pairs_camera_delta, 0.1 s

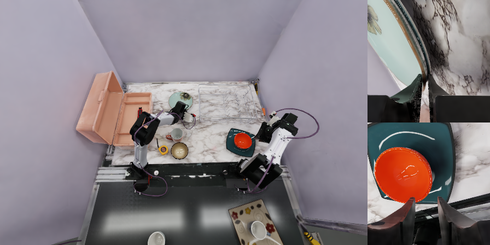R 447 93 868, -2 8 100, 91 42 -2, 28. L -50 -89 1102, 20 -24 95, -21 94 28, 9. Camera 950, 0 -49 -87

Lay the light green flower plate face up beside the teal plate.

R: grip=+1 | L: position x=+0 y=-1 z=-3 rotation rx=+0.2 ry=+0.1 rz=+0.0 grip=-9
